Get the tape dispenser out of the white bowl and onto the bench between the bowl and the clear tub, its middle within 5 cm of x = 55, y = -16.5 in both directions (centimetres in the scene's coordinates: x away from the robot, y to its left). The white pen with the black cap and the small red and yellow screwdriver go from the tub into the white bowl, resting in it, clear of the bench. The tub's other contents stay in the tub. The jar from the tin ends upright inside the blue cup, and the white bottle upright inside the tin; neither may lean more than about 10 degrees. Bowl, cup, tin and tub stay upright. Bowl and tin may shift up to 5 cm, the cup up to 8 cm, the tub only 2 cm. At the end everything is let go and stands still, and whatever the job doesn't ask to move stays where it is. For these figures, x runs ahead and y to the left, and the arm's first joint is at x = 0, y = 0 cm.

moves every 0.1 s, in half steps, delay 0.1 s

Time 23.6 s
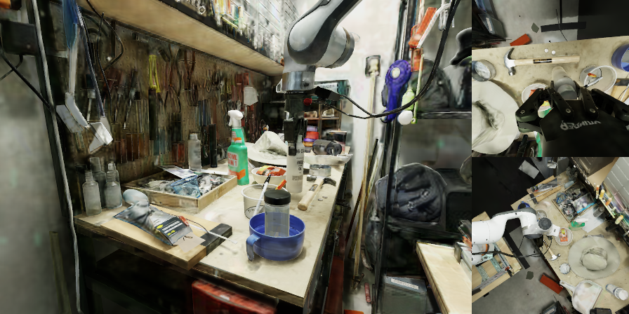C511 R542525416499600499446499416048e615411334

R524414531
R553450574
R578478612
R598498643501500494490
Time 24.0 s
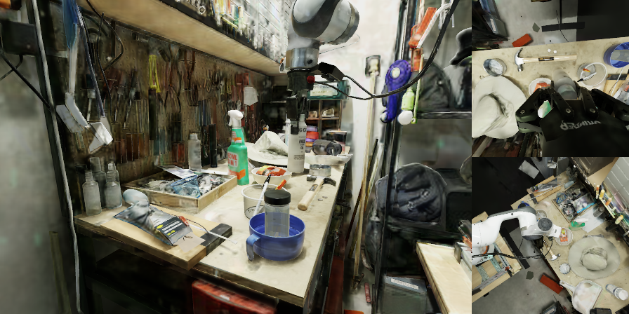C511 R544513418497600500446499416048e619410331

R605508660499498493490
R601514668497498494490
R591516669496498495490
R585516671
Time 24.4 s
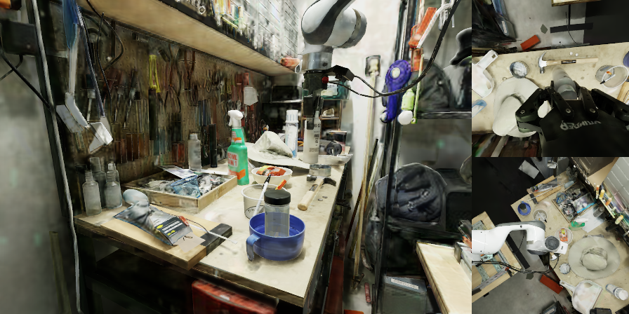C511 R563511441498600501445500416048e617412338

R583516672
R576518659
R568520648
R552530623
